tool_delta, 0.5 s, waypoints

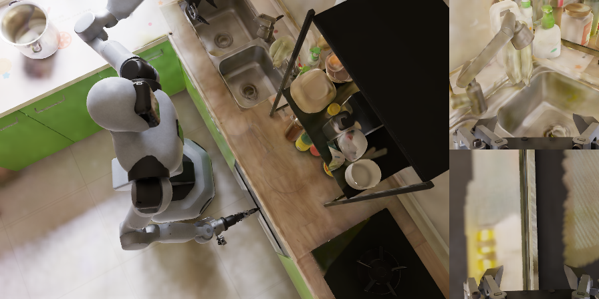R 160 1617 84, 90 19 39, -17 98 -7, 73. L -53 1230 914, 77 56 -31, -38 1 -93, 90. Camera 1873, 0 97 24, 100 0 0

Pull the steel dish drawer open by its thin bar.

R498501531499500499449
